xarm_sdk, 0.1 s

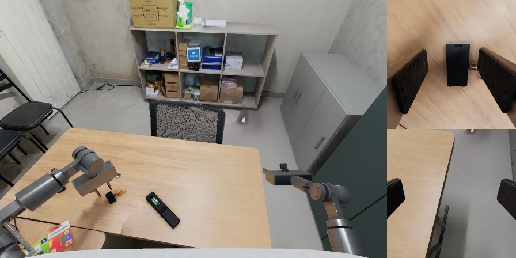R 607 -415 108, 74 2 -68, 2 -100 -1, 94. L 527 439 54, 7 7 -100, 67 -74 0, 48. Base. Camera 61 1 901, 74 0 -68, 0 -100 0
right.set_servo_cartesian([607.1, -415.3, 108.1, -179.3, -47.4, 0.6])
right.set_gripper_position(850)
left.set_servo_cartesian([526.7, 439.2, 54.0, -179.8, -5.4, 42.3])
left.set_gripper_position(431)
base.move(0.0, 0.0, 0.0)

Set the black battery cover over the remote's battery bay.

right.set_servo_cartesian([607.1, -415.4, 108.1, -179.4, -47.4, 0.8])
left.set_servo_cartesian([527.9, 437.1, 50.7, -180.1, -5.3, 42.4])
left.set_gripper_position(436)
